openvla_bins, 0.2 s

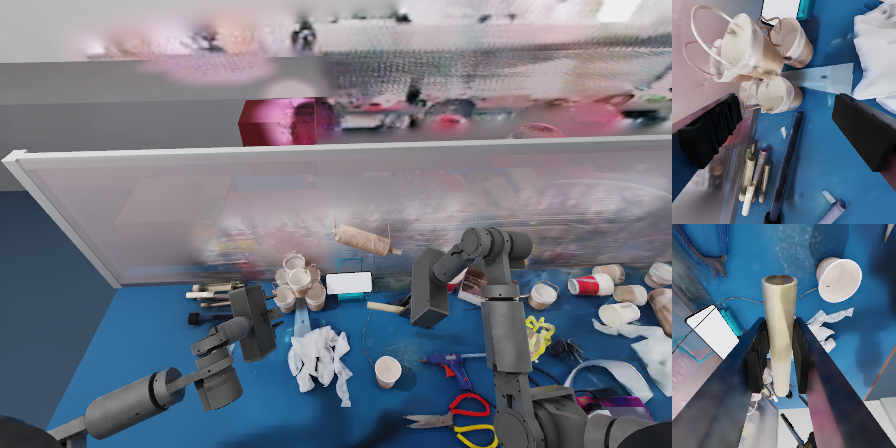R 173 217 814, -29 61 74, -19 72 -67, 16. L -167 237 880, 23 5 97, 27 96 -12, 68. Base. Camera 960, -1 -71 -71

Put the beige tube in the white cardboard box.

154 107 121 135 142 140 28 128 128 128 128 128 128 178 128 128 128
